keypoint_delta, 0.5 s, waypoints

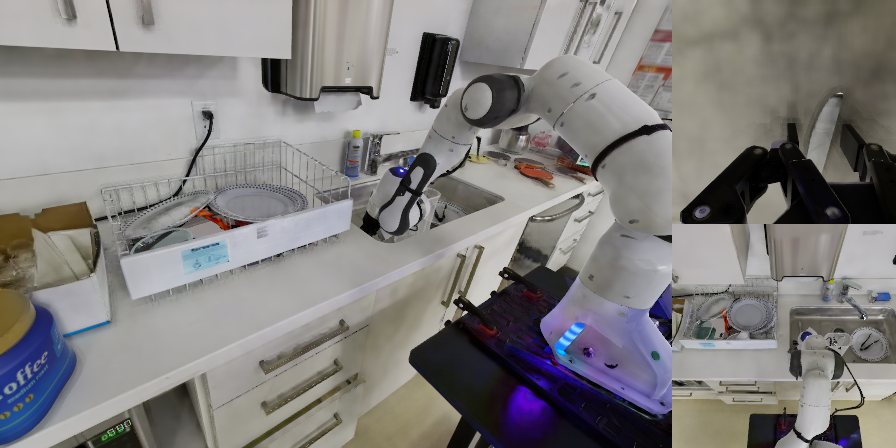R 151 655 1011, -21 94 27, -77 1 -64, 41. Camera 669, 4 50 87, 100 -9 0

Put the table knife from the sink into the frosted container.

R500504501467499476528498527
